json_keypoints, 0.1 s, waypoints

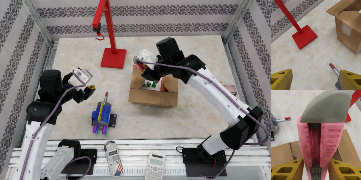R 307 -28 288, 43 58 -70, 89 -41 20, 29. L 247 217 290, 74 -41 -53, -62 -73 -30, 56. Camera -169 3 956, 49 2 -87, 0 -100 -2
{"right": {"points": [256.1, -97.9, 371.9, 285.4, -18.3, 283.6, 329.1, -38.7, 293.4]}, "left": {"points": [158.1, 267.1, 352.8, 223.7, 189.7, 278.4, 270.6, 245.0, 301.0]}}

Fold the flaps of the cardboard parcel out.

{"right": {"points": [251.4, -115.3, 343.2, 294.5, -40.4, 259.2, 312.2, -48.6, 263.4]}, "left": {"points": [157.6, 265.9, 352.6, 222.5, 187.2, 278.6, 270.5, 242.9, 301.6]}}
